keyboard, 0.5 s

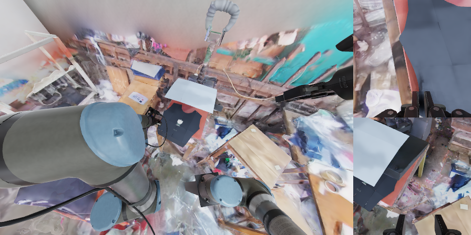R 390 221 245, -4 88 48, 99 -2 11, 39. L -101 705 437, 33 79 52, 84 1 -54, 10. Camera 747, 6 83 56, 100 -7 0

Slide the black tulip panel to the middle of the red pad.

L> d3 w6 x10
